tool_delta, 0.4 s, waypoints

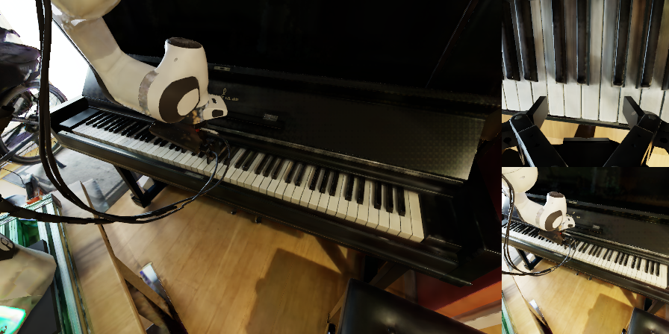R -197 459 516, -17 98 10, 89 20 -40, 88. Camera 476, -4 70 71, 100 5 0

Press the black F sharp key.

R532484482498498500500
